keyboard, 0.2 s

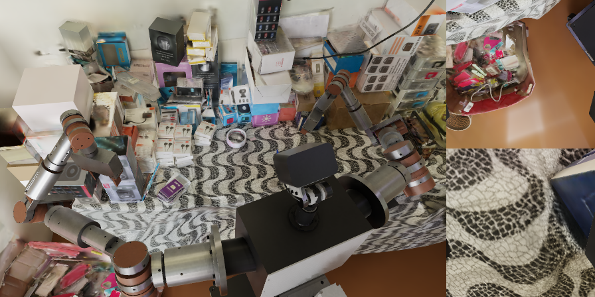R 377 1100 974, -16 97 19, 50 -9 86, 72. L -395 889 560, 2 100 -1, 94 -2 -34, 72. Camera 1210, -1 79 61, 100 1 0

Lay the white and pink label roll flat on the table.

R> a79 f11 k3 e2 j4
